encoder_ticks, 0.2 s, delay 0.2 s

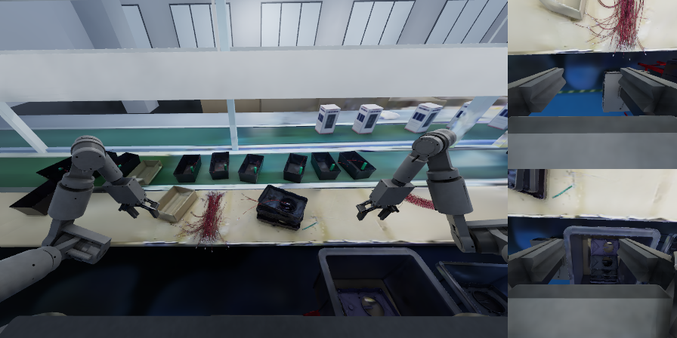R joints 129 -52 -82 -100 53 138 27, 496 -469 312, 0 2 -100, 3 -100 -2, 74. L joints 49 69 -83 -111 -49 138 -49, 505 459 321, 2 -3 -100, -2 -100 3, 74. Torso joints 147. Base. Camera 105 1 901, 77 1 -64, 0 -100 -1
3518,1458,1113,905,2647,3620,2359,74,2602,2832,1104,790,1492,3614,1485,74,147,0,0,2048

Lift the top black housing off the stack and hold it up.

3518,1458,1113,905,2647,3620,2359,74,2602,2832,1104,790,1492,3614,1485,74,147,20,-1,2048
